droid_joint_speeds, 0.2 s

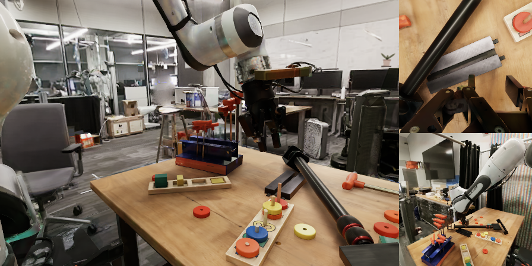R joints 33 18 -25 -117 -12 131 -61, 581 34 112, 1 -30 -95, -98 21 -8, 38. Camera 65 -308 277, 63 75 -21, 76 -65 -2

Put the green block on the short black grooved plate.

[0.18, -0.45, 0.18, -0.57, 0.14, 0.17, 0.65, 0.47]
